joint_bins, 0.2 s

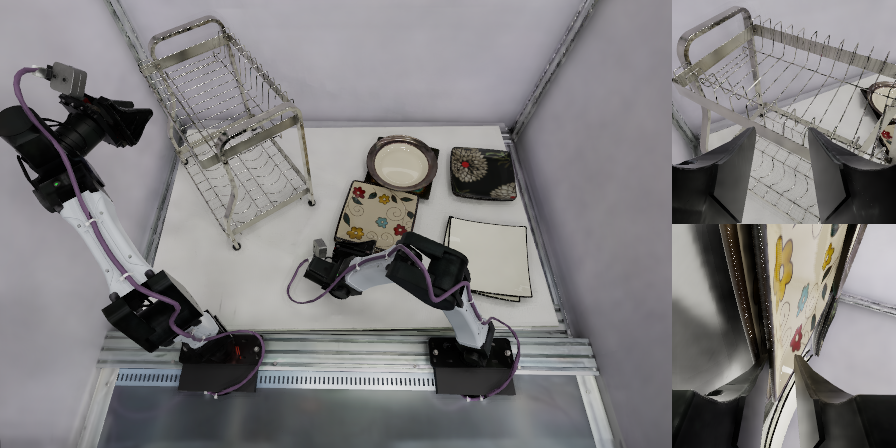R joints 66 120 60 -15 64 -19, 282 -66 38, 87 -26 -41, 40 -9 91, 21. L joints 40 80 88 -2 66 -6, 367 416 461, 91 -43 0, -43 -91 0, 45. Camera -171 15 969, 49 1 -87, 2 -100 -1

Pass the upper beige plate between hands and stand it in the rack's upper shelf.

127 129 128 129 128 127 56 128 128 128 128 128 128 126
